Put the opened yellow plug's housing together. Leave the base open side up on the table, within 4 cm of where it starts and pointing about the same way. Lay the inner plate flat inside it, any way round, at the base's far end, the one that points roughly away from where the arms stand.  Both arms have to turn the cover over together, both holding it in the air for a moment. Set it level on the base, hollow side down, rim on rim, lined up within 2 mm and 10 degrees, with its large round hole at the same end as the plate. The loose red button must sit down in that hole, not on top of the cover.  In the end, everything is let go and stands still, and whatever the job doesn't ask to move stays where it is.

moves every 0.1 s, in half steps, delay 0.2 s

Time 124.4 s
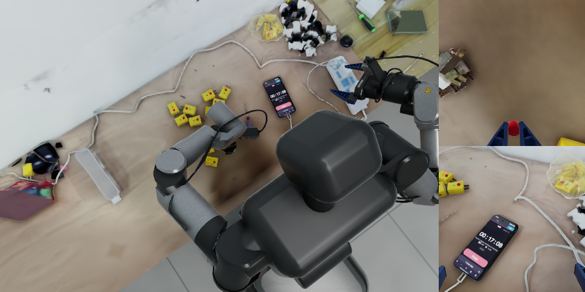C577 R602774371431557544555504583101e650745277 L506828327502600501516501401008e469728281

L452498503
L468498504
L486498502
L493498503
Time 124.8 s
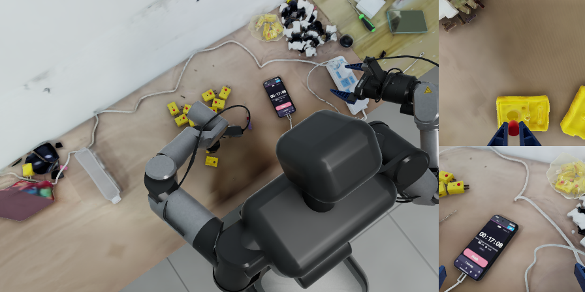C577 R602774371431557544555504583101e650745277 L493827327502600501516501401008e464727278

hold
hold
L499502502
L499506502
L497514500
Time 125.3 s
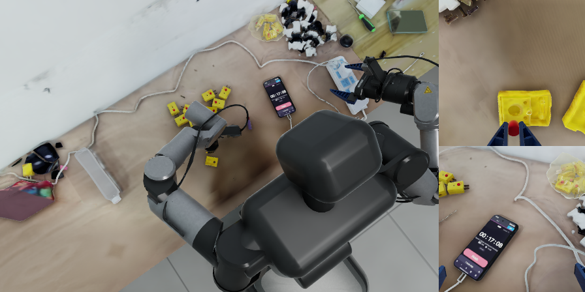C577 R602774371431557544555504583101e650745277 L492827328502600501517501401008e464727277

L500518500500502500500
L498518499
L500516500
L497510500
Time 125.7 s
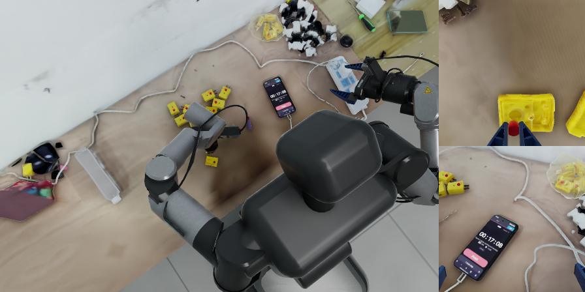C577 R602774371431557544555504583101e650745277 L492830328502600501517501401008e464728277

L500504500
hold
L499502502500498500500
hold
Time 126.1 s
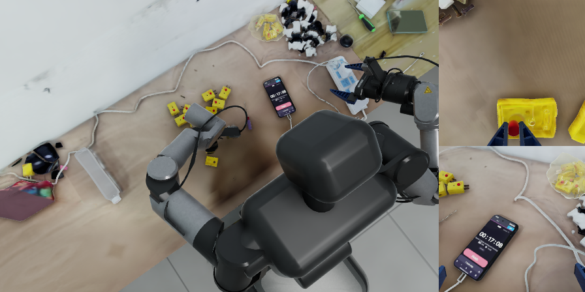C577 R602774371431557544555504583101e650745277 L492831328502600501517501401008e465729277

hold
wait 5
L503500500
L503500500500498500500
L500500500500496500500
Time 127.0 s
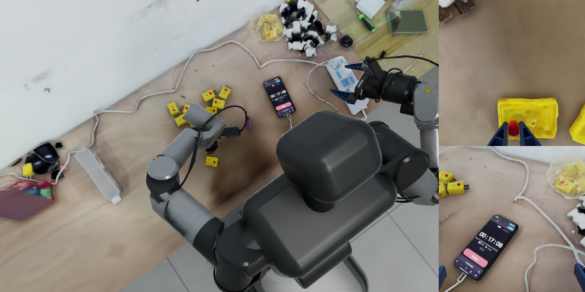C577 R602774371431557544555504583101e650745277 L491832328502600501518501402008e465729277

hold
hold
hold
hold
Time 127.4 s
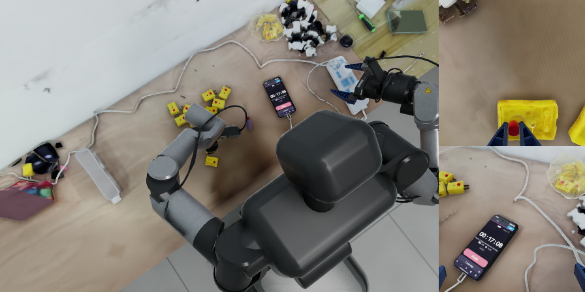C577 R602774371431557544555504583101e650745277 L492832328502600501519501402008e465729277

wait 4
L500500500500500500512
L500500500500500500512
L500500500500500500508
hold
hold
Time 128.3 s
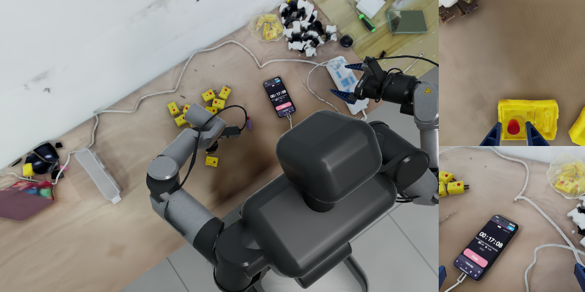C577 R602774371431557544555504583101e650745277 L492832328502600501519501402018e465729277

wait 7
L500502500
hold
hold
L500502500
L500502500500500500487
L500502500500500500487
L502502501500500500494
hold
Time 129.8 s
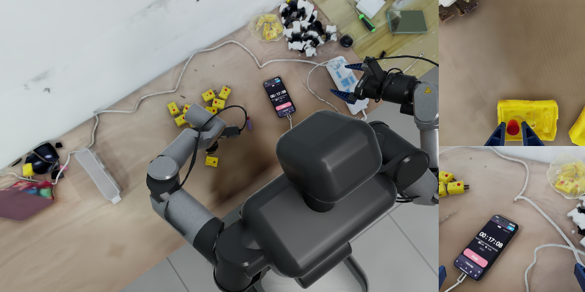C577 R602774371431557544555504583101e650745277 L492832328502600501519501402010e465729277

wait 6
L500498500
hold
L498498499
L497498498
L497498498500502500500
L496500499500504500500
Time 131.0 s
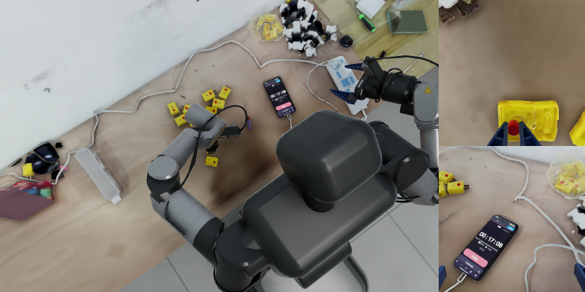C577 R602774371431557544555504583101e650745277 L492832328502600501519501402008e466729278

hold
hold
hold
hold
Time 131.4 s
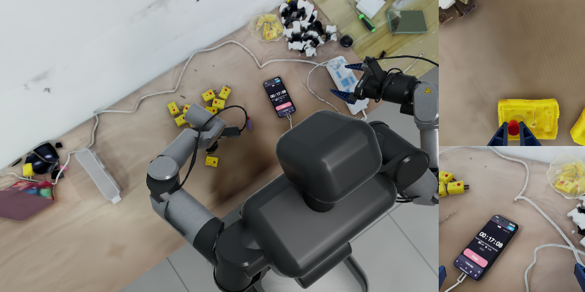C577 R602774371431557544555504583101e650745277 L492832328502600501517501402008e465729277

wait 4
L500500500500500500512
L500500500500500500512
L500500500500500500508
hold
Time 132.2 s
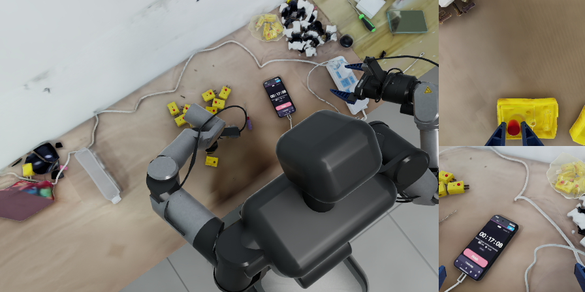C577 R602774371431557544555504583101e651745277 L491832328502600501518501402014e465729277

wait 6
R490510498497498493500 L500494500
R480520498494498488500 L500488500
R455538495489494478500 L498476496500496497500
R434554493484490467500e530478562 L494468491500490493500
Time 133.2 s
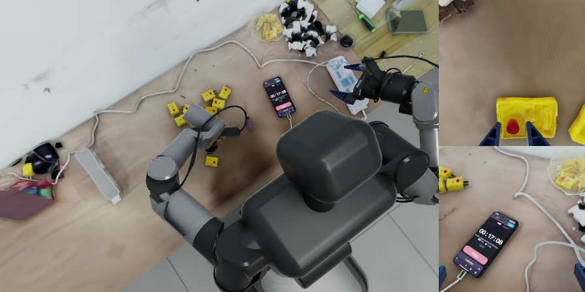C577 R601776371432560542555504583101e651745279 L491832327502600501518501402018e464729277

R415564489481484460500e531476602 L482464480500480486506
R411572484479482456500 L476464468500470478506
R404574484479482454500 L466468454499458470509
R398576490478482451500 L461470444497450462507
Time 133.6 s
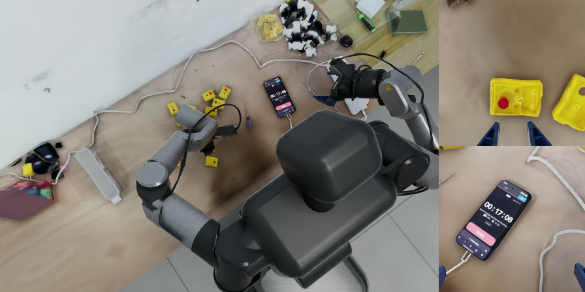C577 R589789370449581530552502585101e654742294 L489825324510599501528499404022e458726271

R394570484481480457500e411496684 L454472441493450461509
R390562479484482464500e385498654 L455472442490452462507
R400548465489484473492 L456472445489452463509e479510415
R391534451495484487492 L452474442487454462507e487514420
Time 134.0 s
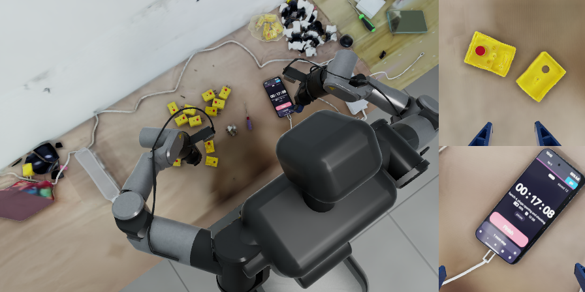C577 R569806365477597510544501590101e642743327 L481818313536593506557483419033e448724253

R399526439499486494487 L453472438485454458510
R405518434500488500491e421506533 L448470435481450457508
R403518425499488502487e416510522 L450472436481454457510
R398520426502488501491 L450472438481458457507
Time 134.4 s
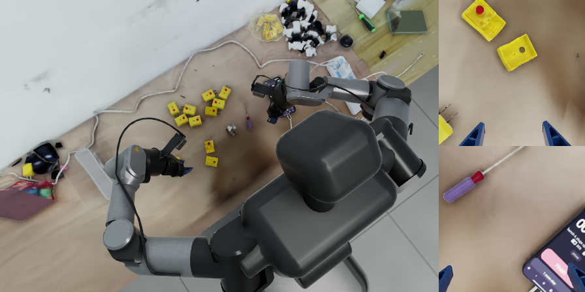C577 R549813354486599505537501593088e621746341 L472811301559580513571456445045e445725238

R394520421500488503487 L456474445480462462509
R396518418500490503490 L462478454484466467506
R398518422500490503486e395508490 L479486471490478476505
R398520422500488503490e393504482 L488494482493488485500
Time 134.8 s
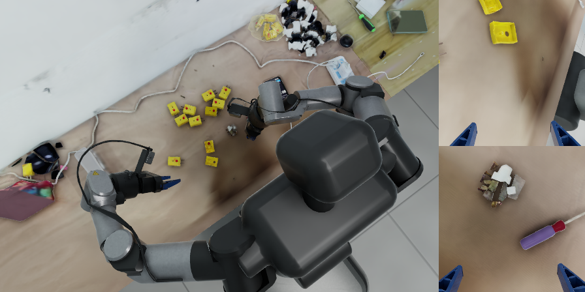C577 R528818338484599503530502595072e602750342 L462805289575562524567430474057e445728233

R401518429502490501488 L497496493497496493500
R405518426502490501492 L497500493
R412516434500492503489
R421514438499492502492e417480472
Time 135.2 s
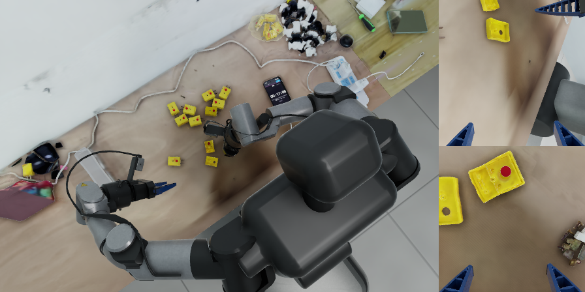C577 R508822322483598503523502597056e582751338 L459804285578556528562423483060e446728235

R445510459500494500494e438472488
R463504479
R484502491
R493500495 Le497492508
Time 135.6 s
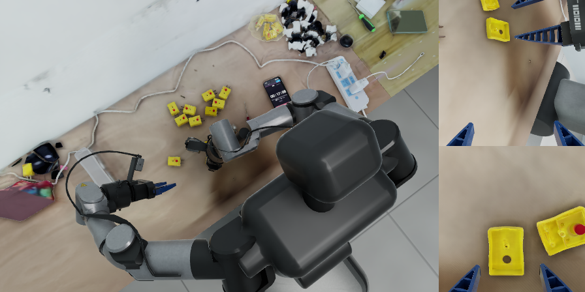C577 R494825312482598501519502598046e567749332 L459804285578556528562423483060e446728235

Le497492508
hold
hold
hold
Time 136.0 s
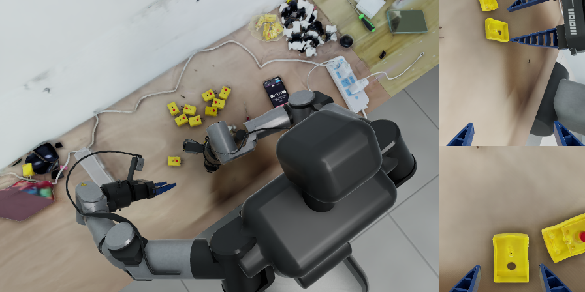C577 R493825311482598501519502598046e565749331 L459803285578556528561423483060e445727236

hold
hold
hold
hold
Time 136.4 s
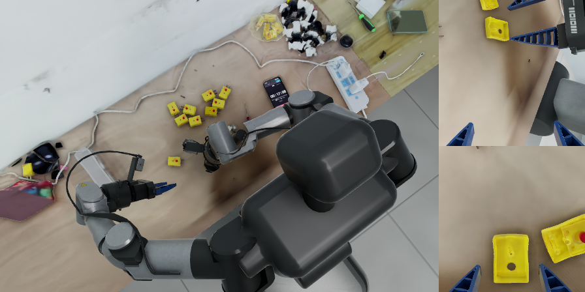C577 R493825311482598502519502598046e565748331 L459804285578556528561423483060e445727236

hold
hold
R501504498
R503510500
R503520500501500496500
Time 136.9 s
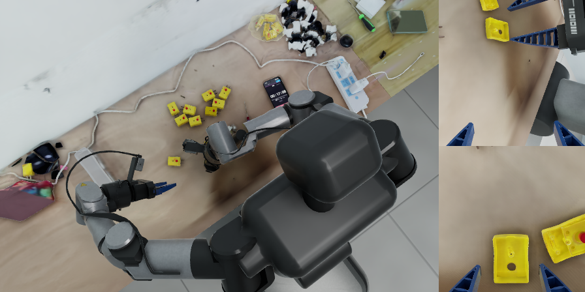C577 R492825311482598502519502598046e565748331 L459803285578556528561423483060e445727236

R504528501500502493500e477478506
R503530500499500494500e475474507
R501530513503498495500
R501524506
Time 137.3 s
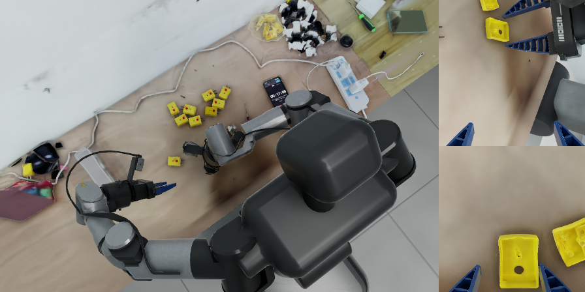C577 R493830310485599500520503598046e563747330 L459803285578556528561423483060e445727236

R501516498
R501510498e491488506
R503506500e490484510
R500500507
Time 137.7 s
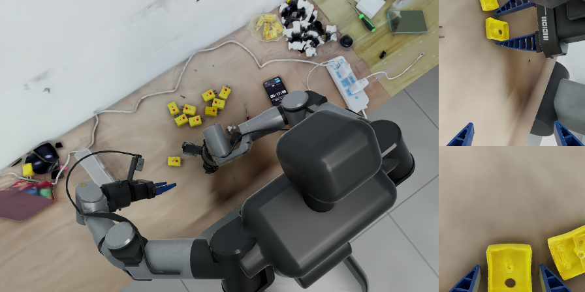C577 R493834310486599501519502598046e561746330 L459803285578556528561423483060e445727236

R501500506
R502500501500500500478
R502500501500500500478
R500500500500500500488
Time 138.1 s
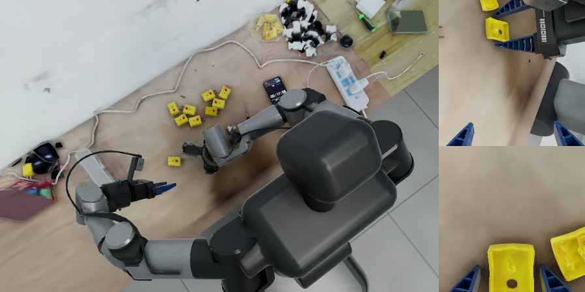C577 R493834311486599501519501598041e560744331 L459803285578556528561423483060e445727236

R500500500500500500492
R500500500500500500492
R500500500500500500492
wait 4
R500494500
R500488500
R500476500
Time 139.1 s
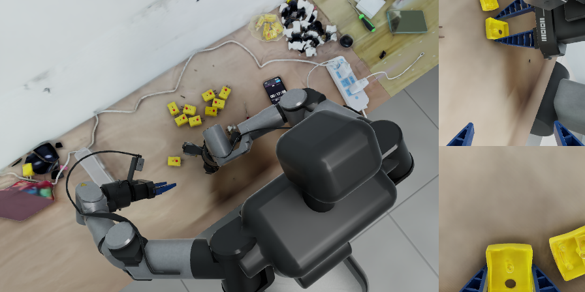C577 R493834311486599501519501598033e560744331 L459803285578556528561423483060e445727236

R500466500
R503456502493492507490e515470542
R507452505485484511490e533468557
R513456516479474520490
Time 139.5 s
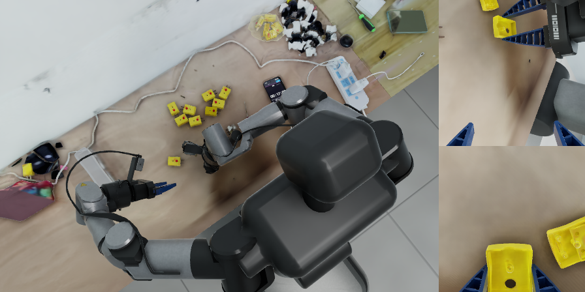C577 R493829310486599499518503598033e561742334 L459803285578556528561423483060e445727236

R515458510471468528490
R524466512471468531490 Le498490510
R524470512472468534490 Le498490510
R526470511473466539490 L504500501
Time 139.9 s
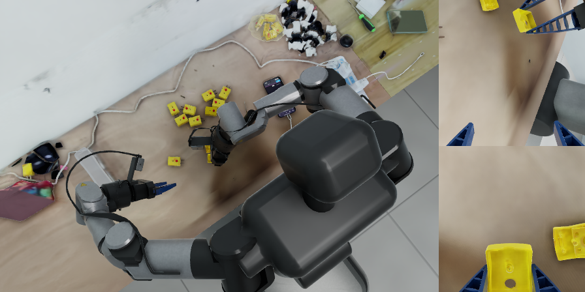C577 R496819311472593478494522597033e575738346 L459803286578556528561423482060e445727236

R527468514475466543490 L511498508502500497500
R528472512480470542490 L529492515507498490500
R515482513489484529490 L525494513506498492500
R518482513488484531490e546530479 L530494516506498492500
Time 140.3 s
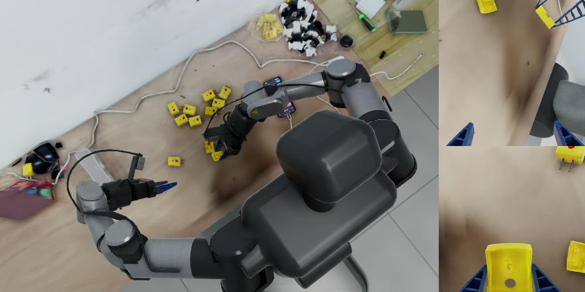C577 R500812312456575451459532585033e593739351 L461803287579555528560422482060e445726236

R519468508489476551490e556542466 L553486532513494485500
R527470514489480558490 L578478542518492478500
R530472513493484556490 L584478544519492477500
R525472513496490555490 L584476544520490475500
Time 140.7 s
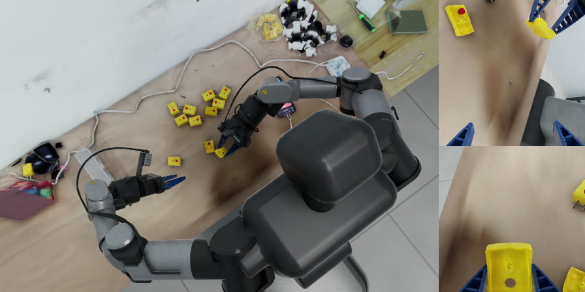C577 R504806313445556438436520574033e603745346 L470800292582545534554419477060e445727234

R525470510498494559490 L584478544519490477500
R525468510499498560490 L582482540516490477500
R525468513499504560490 L582480543516488474500
R525468513501508562490 L587480543517486473500
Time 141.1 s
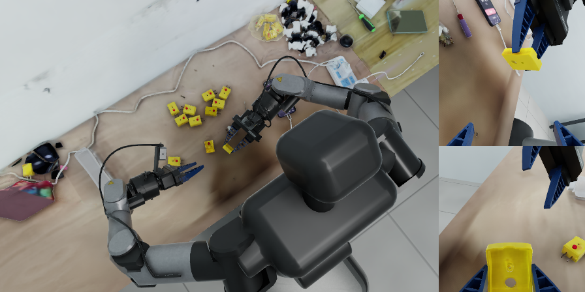C577 R509798316433527431427488567033e611753337 L486795302585526545543416467060e447732231

R522476510502510550490 L577482537513488478500
R517480507501512540490 L565488529509492480500
R511484505501508530490 L544492521506494485500e524534497
R509490504499504519490 L531498515502494490500e519526494
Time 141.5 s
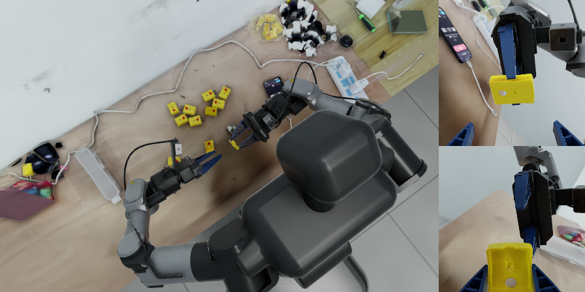C577 R514792318424499435441458569033e612760329 L502790311584507554533414460060e451739229

R502494504500502510490 L515500506502496494500
L513502499
Re505496506 L507502500
Re505496506 L506504499
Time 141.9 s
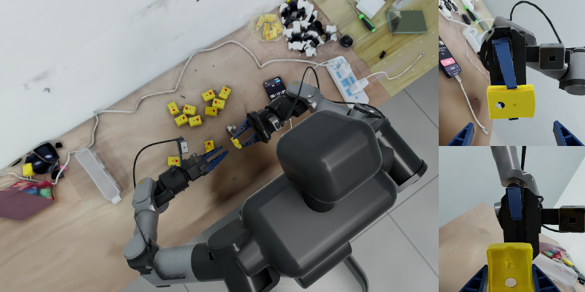C577 R515790318423490437449451571033e611761326 L506789313583501556530414458060e454744229

L506504499
L506504499
L506502499
hold
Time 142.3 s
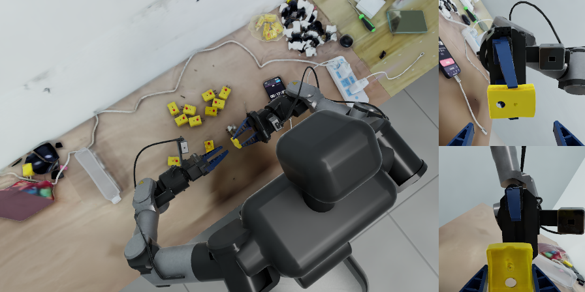C577 R515790318423489437449451570033e611761327 L506789313583500556529414458060e454744229

hold
hold
hold
L505502503
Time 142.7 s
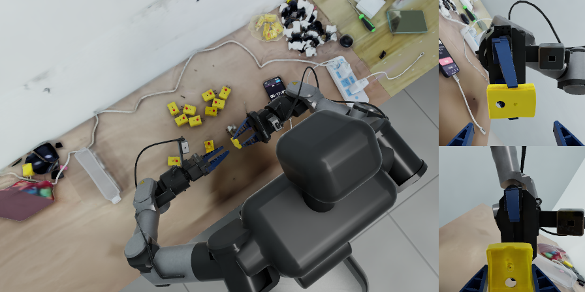C577 R515790318423489437449451570032e611761327 L507789313583500556528414458060e454744229

L511502505
L524500512
L532500517500498500500
L537500521
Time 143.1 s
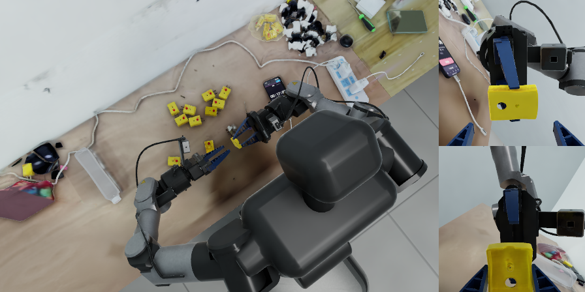C577 R515790318423489437449451570032e611761327 L508790314582500557529414459060e455744229

L535502520
L528502512
L520500509
L511500505
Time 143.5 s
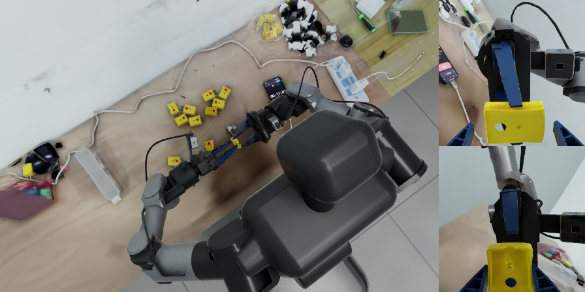C577 R515790318423489437449451570032e611761327 L515790318582500558529414459060e456746231

L506500502
hold
hold
L503500500500500500474
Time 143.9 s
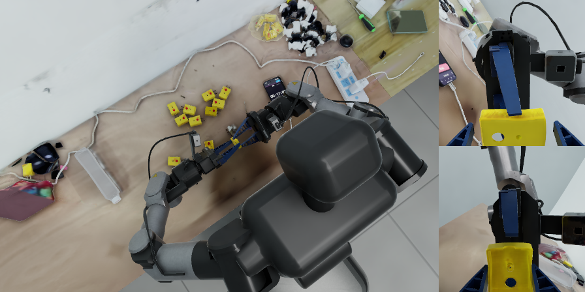C577 R515790318423489437449451570032e611761327 L516790319582500558529414459060e456747231

L503500500500500500474
L503500500500500500486
L501500498501500498490
L501500498501500498490
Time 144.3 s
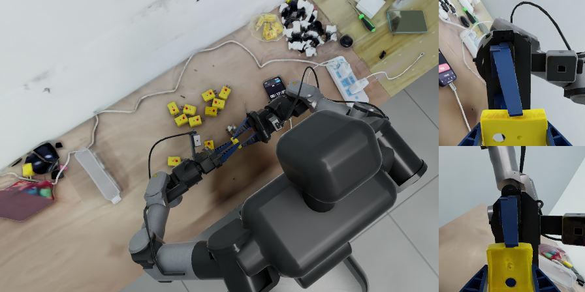C577 R515790318423489437449451570032e611761327 L516790320582500558529414459045e456747232

L503500500498500499490
hold
hold
hold
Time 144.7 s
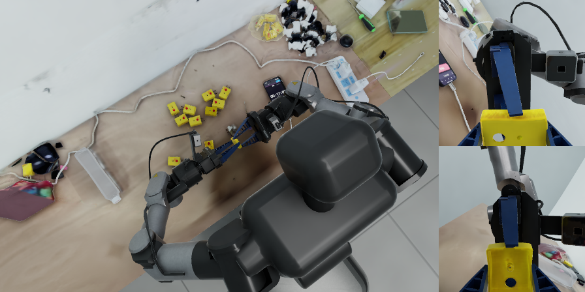C577 R516790318423489437449451570033e611761327 L517790320582500558529414459045e457747232

hold
R500500500500500500517
R500500500500500500517
R501500498500500500512
hold
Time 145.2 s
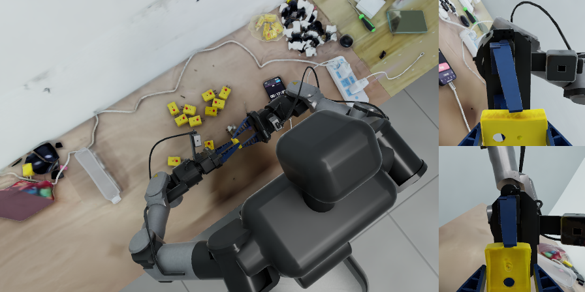C577 R515790318423489437449451570041e611761327 L517790319582500558529413459045e457747231

hold
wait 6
R507500507
R517502514
R537504531502502497500 L497502500502502504490
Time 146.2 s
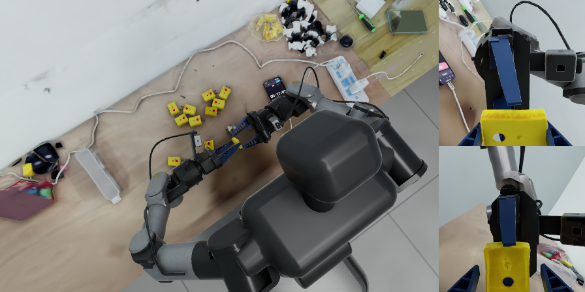C577 R516790318423489437449451570048e611761327 L517790319582500557529413459045e457747232

R550502544503502495500 L494504501501504508490
R565500553508500489500e550462537 L492508501503512524490
R575498557514500480500e566448541 L487516501506516536490
R580496556521500470500 L479518505509524550490
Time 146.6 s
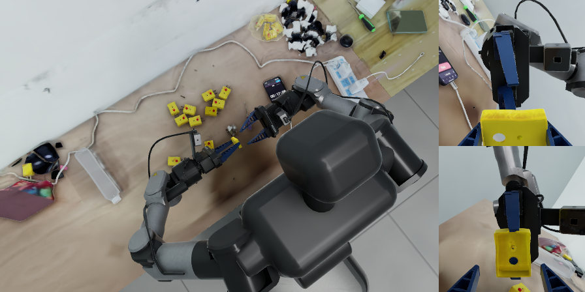C577 R524790325423493437448451570048e616757330 L516791320583504556532415458045e455745233

R581492552523500467500 L475526504508530562490
R576490545522500472500 L469522510510534563490
R565492540518500474500 L471524507508536559490
R544496528513500482500 L470526508506536558490
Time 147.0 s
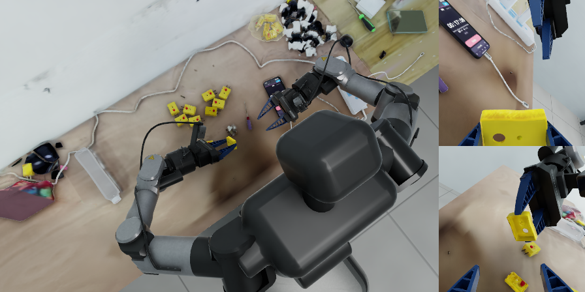C577 R540789336424518438438453563048e631745337 L512796321585533541552434446045e449734240

R528496519510500490500 L468526507506536558490
R513498509503500495500e511472512 L467524509508538559490e502444557
R502498504e504480512 L470524508506540558490e509448560
L472524509504540557490
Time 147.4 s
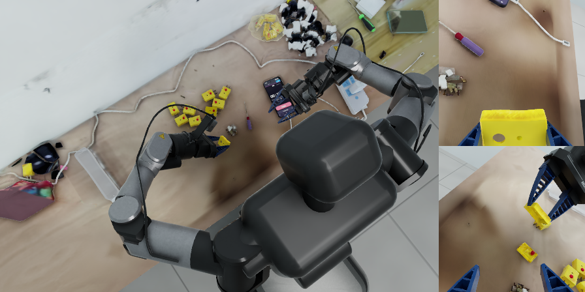C577 R549788341427531440432456559048e638736339 L506802322571567523559461429045e447720253

L470524508503540558490
L470524508503542558490
L467524509502546560490
L469526505498544555490
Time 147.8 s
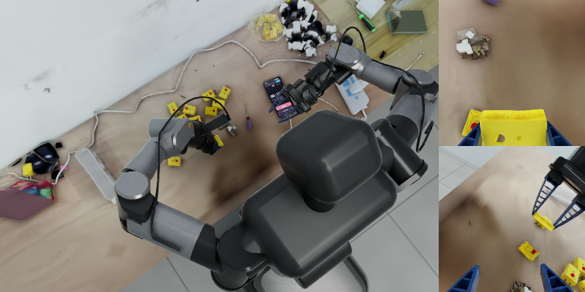C577 R549788341427532439432456559048e638734341 L499808323542591508548486413045e451710267

Re500488507 L474528506498540548490e547506555
Re501486508 L479530505498528535490e532528532
L491530503500518522490
L494526501499510512490
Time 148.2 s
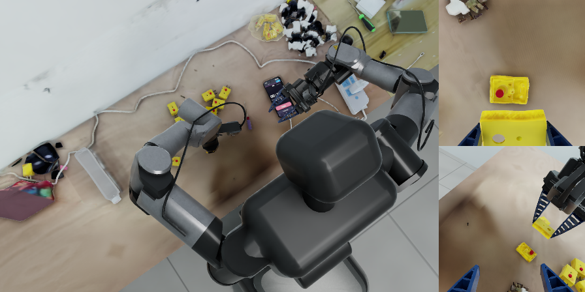C577 R549788341427531440432456559048e638733341 L493814325507600501523499403045e460706280

L494520498499504504490
L494510498e496520495
L497504498e496516495
hold
